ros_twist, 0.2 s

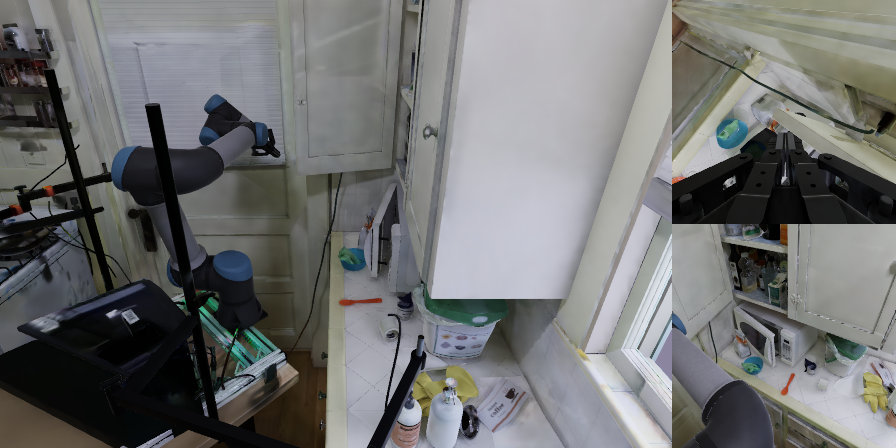R 368 247 438, 65 -28 -71, 75 11 65, 1. Camera -518 -1015 969, 61 63 -48, 72 -69 0

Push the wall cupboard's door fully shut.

twist: {linear: {x: 0.185, y: 0.138, z: -0.003}, angular: {x: 0.06, y: -0.36, z: -0.40}}
gripper: {position: 0.000}
